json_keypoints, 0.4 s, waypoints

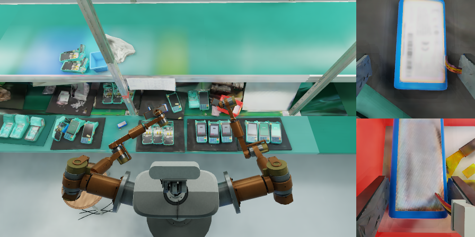R 643 -335 62, 50 -26 -82, -46 -89 0, 36. L 597 202 36, 50 28 -82, 48 -88 -1, 56. Camera -137 -21 1327, 46 2 -89, 1 -100 -1
{"right": {"points": [582.8, -304.3, 160.6, 656.0, -310.6, 61.8, 630.7, -360.0, 61.8]}, "left": {"points": [537.3, 168.6, 134.9, 615.1, 168.6, 36.0, 578.7, 235.2, 36.4]}}

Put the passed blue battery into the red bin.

{"right": {"points": [582.5, -304.5, 155.6, 653.2, -315.5, 56.8, 632.9, -355.2, 56.7]}, "left": {"points": [537.8, 169.0, 132.0, 615.4, 169.1, 33.2, 579.4, 234.6, 33.2]}}
